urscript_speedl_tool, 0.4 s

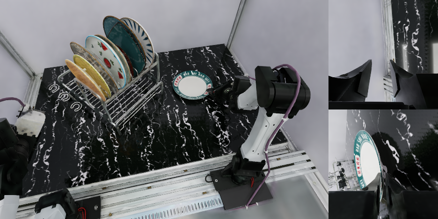R 229 690 591, -26 48 84, 49 81 -31, 5. L -463 516 216, -57 54 62, 73 67 8, 36. Camera 716, 0 82 57, 100 0 0

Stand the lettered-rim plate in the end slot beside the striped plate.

speedl(in_tool([0.039, -0.097, -0.049, -0.54, 0.01, -0.42]), a=5) # right
rq_move(255) # right
speedl(in_tool([0.000, 0.000, 0.000, 0.00, 0.00, 0.00]), a=5) # left
rq_move(151) # left
